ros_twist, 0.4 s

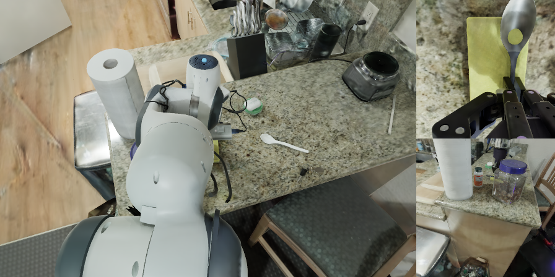R 552 259 29, 0 1 -100, -54 84 1, 7. Camera 134 -2 804, 46 27 -84, 51 -86 0

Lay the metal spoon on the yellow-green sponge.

twist: {linear: {x: 0.000, y: -0.004, z: 0.001}, angular: {x: 0.00, y: 0.00, z: 0.00}}
gripper: {position: 0.000}
